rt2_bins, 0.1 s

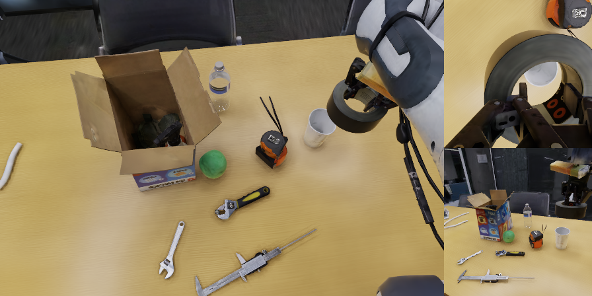R 666 -117 272, 11 15 -98, 60 78 19, 47. Camera 259 229 866, 46 -3 -89, -7 -100 0

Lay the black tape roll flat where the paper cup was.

0 128 123 123 127 128 132 74
